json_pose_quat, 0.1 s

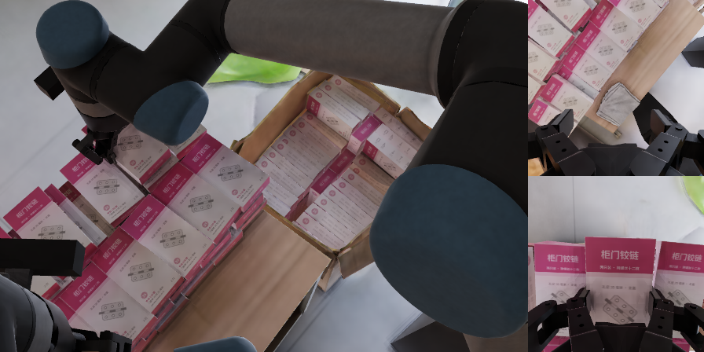R 580 44 614, 0 0 -100, 16 -99 0, 54. L 324 251 820, -3 1 -100, -67 -74 1, 85. Camera 157 132 1462, 27 -23 -94, -65 -76 0
{"right": {"position": [0.580, 0.044, 0.614], "rotation": [0.002, -0.997, -0.081, -0.002], "gripper": 0.054}, "left": {"position": [0.324, 0.251, 0.820], "rotation": [0.002, 0.933, -0.361, -0.013], "gripper": 0.085}}

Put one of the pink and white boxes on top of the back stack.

{"right": {"position": [0.579, 0.043, 0.611], "rotation": [0.001, -0.997, -0.081, -0.001], "gripper": 0.015}}
